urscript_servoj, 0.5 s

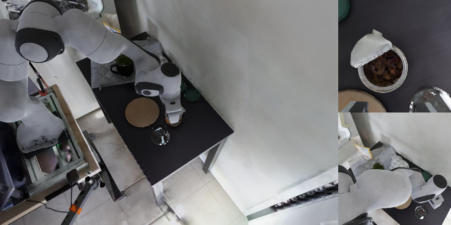R joints -16 28 -10 -117 8 144 34, 534 -260 148, -1 0 -100, -34 -94 0, 39. Camera 236 -742 1097, 26 43 -87, 85 -53 0
servoj([-0.2799, 0.4896, -0.1735, -2.0478, 0.1374, 2.5191, 0.5881])
rq_move(129)

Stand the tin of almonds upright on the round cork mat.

servoj([-0.3107, 0.5659, -0.1678, -1.9840, 0.1567, 2.5314, 0.5568])
rq_move(124)
